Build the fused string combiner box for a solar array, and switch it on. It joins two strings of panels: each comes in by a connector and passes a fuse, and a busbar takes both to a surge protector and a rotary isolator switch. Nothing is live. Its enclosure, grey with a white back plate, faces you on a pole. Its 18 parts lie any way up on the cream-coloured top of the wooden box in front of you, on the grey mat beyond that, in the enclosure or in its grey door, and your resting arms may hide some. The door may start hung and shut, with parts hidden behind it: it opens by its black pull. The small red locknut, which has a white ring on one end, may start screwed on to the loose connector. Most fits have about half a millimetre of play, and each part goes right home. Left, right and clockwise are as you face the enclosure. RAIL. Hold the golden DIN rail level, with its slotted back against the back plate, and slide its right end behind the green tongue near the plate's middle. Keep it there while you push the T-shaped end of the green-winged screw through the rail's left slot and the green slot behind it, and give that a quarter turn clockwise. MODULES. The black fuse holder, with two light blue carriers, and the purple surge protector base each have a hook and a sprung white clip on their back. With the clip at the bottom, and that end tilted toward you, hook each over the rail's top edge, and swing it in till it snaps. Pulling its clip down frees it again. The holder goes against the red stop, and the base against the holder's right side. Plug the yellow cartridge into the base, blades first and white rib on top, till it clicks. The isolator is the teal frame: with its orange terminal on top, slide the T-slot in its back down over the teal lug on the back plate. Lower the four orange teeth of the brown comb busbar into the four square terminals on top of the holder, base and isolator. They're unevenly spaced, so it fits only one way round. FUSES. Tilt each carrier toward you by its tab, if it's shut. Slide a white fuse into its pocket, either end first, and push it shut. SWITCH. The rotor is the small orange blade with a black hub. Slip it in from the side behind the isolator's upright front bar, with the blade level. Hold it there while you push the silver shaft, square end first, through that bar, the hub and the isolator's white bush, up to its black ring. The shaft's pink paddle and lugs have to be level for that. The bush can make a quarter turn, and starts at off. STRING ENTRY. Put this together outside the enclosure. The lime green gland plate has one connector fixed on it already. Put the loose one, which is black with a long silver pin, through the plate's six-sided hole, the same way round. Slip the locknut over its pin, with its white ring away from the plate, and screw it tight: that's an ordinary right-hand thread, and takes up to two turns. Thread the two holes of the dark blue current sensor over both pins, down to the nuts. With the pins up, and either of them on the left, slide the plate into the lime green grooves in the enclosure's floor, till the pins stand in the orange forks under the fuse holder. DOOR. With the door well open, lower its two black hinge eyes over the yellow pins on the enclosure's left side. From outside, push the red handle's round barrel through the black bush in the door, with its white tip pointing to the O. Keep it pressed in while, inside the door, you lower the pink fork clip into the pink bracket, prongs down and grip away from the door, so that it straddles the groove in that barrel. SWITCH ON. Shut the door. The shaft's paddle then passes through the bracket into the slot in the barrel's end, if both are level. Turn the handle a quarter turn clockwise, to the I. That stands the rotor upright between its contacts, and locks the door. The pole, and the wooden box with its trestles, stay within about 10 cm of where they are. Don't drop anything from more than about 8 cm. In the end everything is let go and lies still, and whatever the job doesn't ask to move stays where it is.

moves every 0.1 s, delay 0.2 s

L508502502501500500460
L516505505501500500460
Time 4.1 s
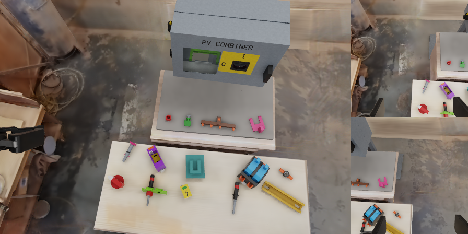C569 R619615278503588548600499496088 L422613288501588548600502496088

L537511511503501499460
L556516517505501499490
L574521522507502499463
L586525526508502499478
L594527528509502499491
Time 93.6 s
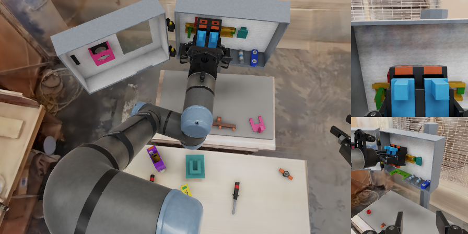C569 R590642300451541577584500554047 L518660376514521597599501485074

L501505501503500499490
L501505500506500499490
L501504500508500499490
L500504500510500498490
L500504501511500498490
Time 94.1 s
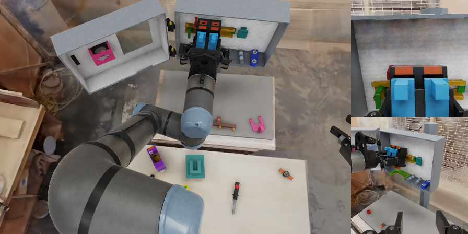C569 R590642300451541577584500554047 L518661376514518597599501485074

L500504501511500498490
L500504501511500498490
L500504501511500498490
L500504501511500498490
L500503501509500499490
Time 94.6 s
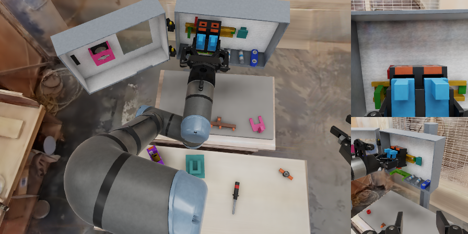C569 R590642300451541577584500554047 L518662377514508599599501485074

L500503501509500499490
L499503501508500499490
L499502501507500499490
L499502501508500499490
L499502502508500499490
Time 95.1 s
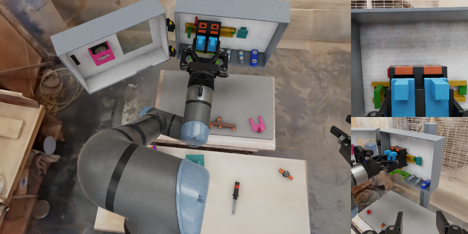C569 R590642300451541577584500554047 L518664377514497599599501486074

L500502502507500499490
L500502501507500499490
L500502501506500499490
L500502501506500499490
L500502501507500499490
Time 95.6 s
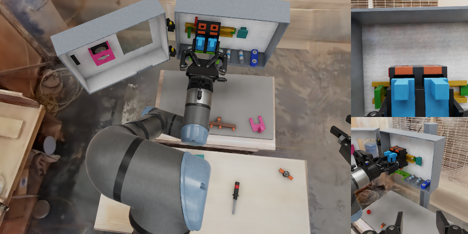C569 R590642300451541577584500554047 L518664377514489598599501486074

L500502501507500499490
L500502501507500499490
L500502501505500499490
L500502502504500499490
L500502502
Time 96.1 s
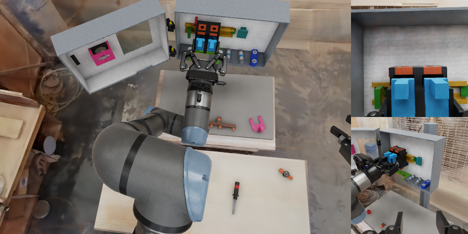C569 R590642300451541577584500554047 L518664377514483598599501486074

L500503502
L500503502
L500503501
L500503501
L500503501
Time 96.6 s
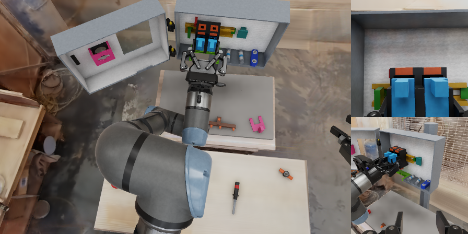C569 R590642300451541577584500554047 L518664377514479597599500486074

L500503501
L500503501
L500503501499500500514
L500503501499500500507
L500503501499500500507
L500503501499500500507
L500503501499500500506
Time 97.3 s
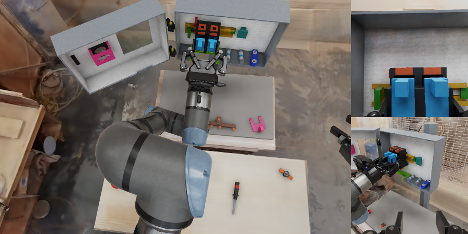C569 R590642300451541577584500554047 L518664377514479597599500486074

L500502500
L500502500
hold
hold
hold
hold
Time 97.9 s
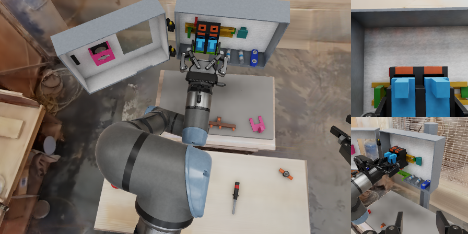C569 R590642300451541577584500554047 L518665378514480597599500486080

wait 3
R492505500499497498500 L499501495
R485511500498495497500 L498502491
R465525499496488492500 L496504477
R448538499495482488500 L494506465
R432550499493476484500 L493506452
R422559498492472481500 L491507444
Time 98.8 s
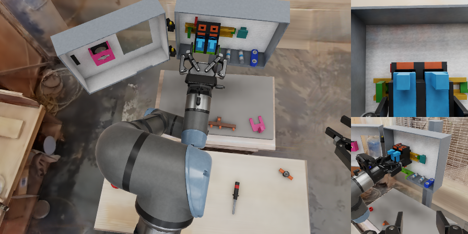C569 R585646300448544573581498558047 L517667375514481597599500486080

R415563498492470480500 L481501439497501505500
R412566497491468479500 L471495437492503509500
R410567497491468478500 L456485437486505516500
R410567496491467478500 L444477437481506521500
R410568496491467478500 L436472437477507525500
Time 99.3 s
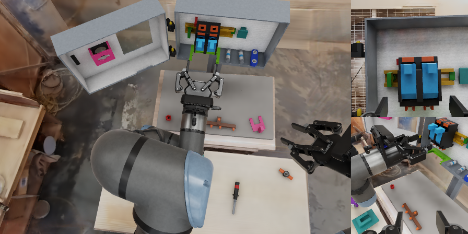C569 R563662299441559555562490578047 L513668360515484598599503485080

R410568496491467478500 L432470437475508526500
R410568496491467478500 L431470437475508527500
R410568496492467478500 L431471437475509526500
R410568496492468478500 L434472439476509522500
R411568496491468478500 L436474441478510519500
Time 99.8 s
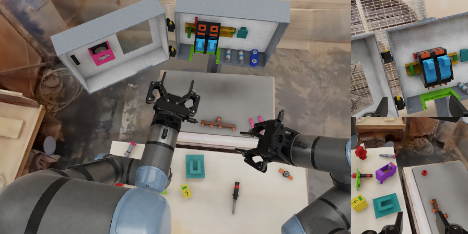C569 R536682298442576528529487595047 L494660342522512597594523475080

R411568497491468478500 L441476445480511512500
R411568497491467478500 L444477449483511506500
R412568497491467479500 L450479454486511499500
R412568496491467479500 L455480459488510494500
R414566496491468479500 L460481464490510490500
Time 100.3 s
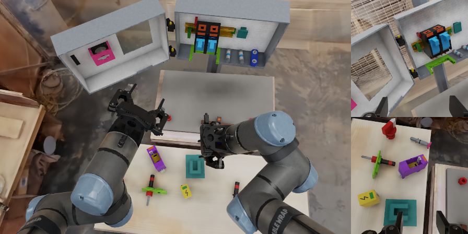C569 R510702297456590504494493600047 L475652325528539588586531459080

R416565496491469479500 L464482468492510487500
R430554497493474482500 L467483471493509486500
R444544497494479486500 L469483474494509485500
R463530498496486491500 L471484476495508486500
R478518498498491494500 L473484479496507487500
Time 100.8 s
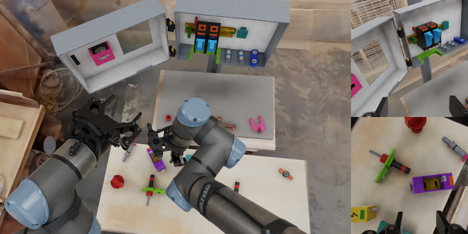C569 R485721296478596485462506592047 L463648314541545580583518447080

R488510499499495497500 L476485482497506489500
R494505499 L479486484498505490500
R497503499 L484488487498504492500
R499502500 L488490490499503494500
L492493493499502496500
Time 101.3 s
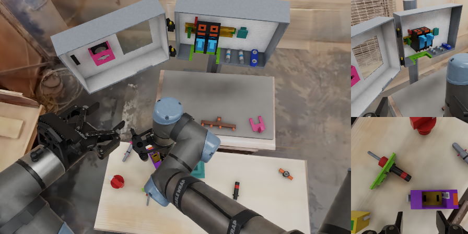C569 R477726296486597481454510588047 L455644308552543574580504441080

L496495496
L498496498
L499497499
L499497500
L500497500
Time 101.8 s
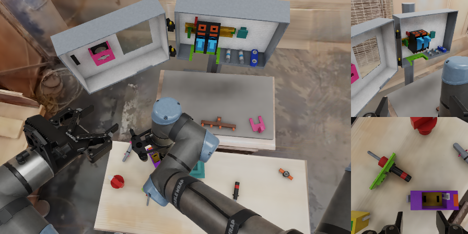C569 R477727296486597481453511588047 L453643306556542572579500439080

L500498500
hold
hold
hold
hold
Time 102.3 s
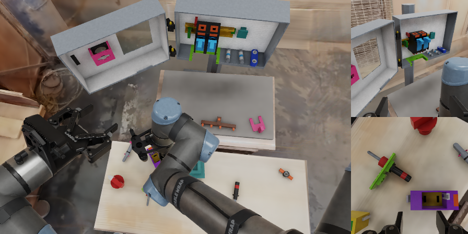C569 R477727296486597481453511588047 L453642306556541572579500439080

R500505499499501502500
R500511498498501504500
R499522496496501506500
R498534494495501508500
R496541492496501507500
R494545490497500505500
R493542490498500503500
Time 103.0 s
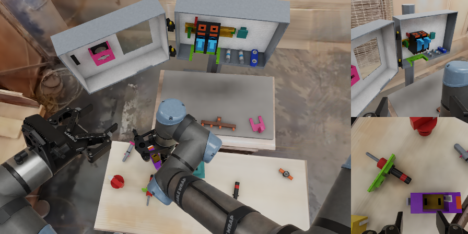C569 R477731295482596479454511588047 L453642306555541572579500439080

R493538491
R494530492
R495522493
R496515495
R498509497
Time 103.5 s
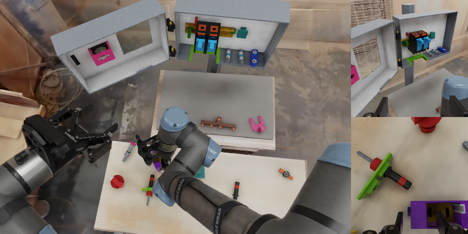C569 R475742293478595477454511588047 L453642306556541572579500439080

R498506498500500500460
R499504498500500500460
R499503498500500500460
R499502498
R500501499500500500463
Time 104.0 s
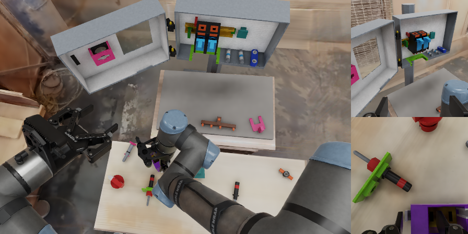C569 R475745292478595477454511588038 L453642306556541572579500439080

R500500500500500500478
R500500500500500500478
R500500500500500500478
R500495500
R500490500
R500475500
R500460500
R504446503502500500490
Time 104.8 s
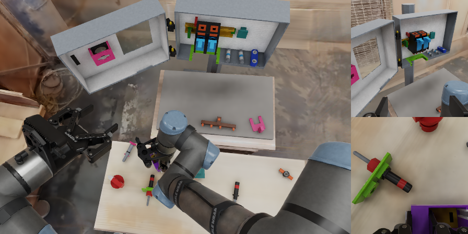C569 R475745292478595477454511588023 L453642306556541572579500439080

R508438506504501501490
R526437517512503502490
R542438527519504504490
R558441537526506506490
R568442543530507507490
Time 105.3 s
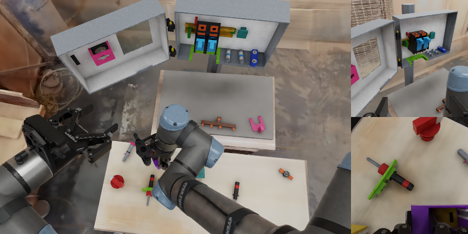C569 R478729293477596482455506589023 L453642306556541572579500439080

R574443547533508508490
R578443548535508508490
R579443549536509508490
R580443549536509508490
R578442551536509508490
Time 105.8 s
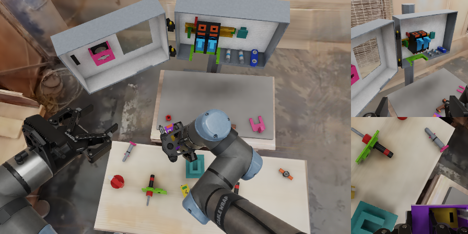C569 R496714305470595511461477589023 L453642306556541572579500439080

R576441552536510508490
R567440556536511508490
R559440559537513508490
R546443560534514508490
R535446559532515508490
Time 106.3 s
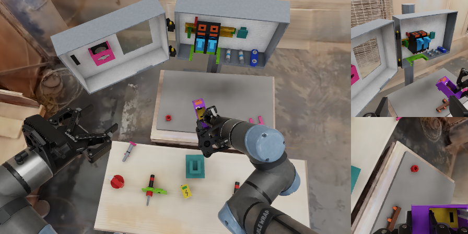C569 R519696323465579551475440576023 L453642306556541572579500439080

R525455553527514507490
R517461547523513506490
R510466541519511505490
R507471536516510504490
R504475532514509504490
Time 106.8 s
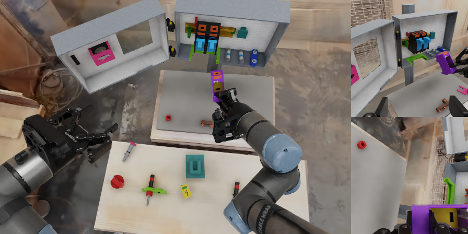C569 R527684338468559574489420559023 L453642306556541572579500439080

R503477529513508503490
R502479527512508503490
R501480526511507503490
R501481525510507503490
R501482524510506503490
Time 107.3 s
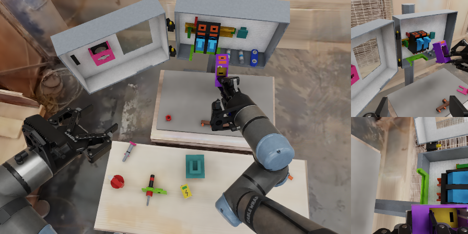C569 R528676348473546585497412547023 L453642306556541572579500439080

R502484524509506502490
R502485523508505502490
R503486523507505502490
R503487524507504502490
R504489524506504502490
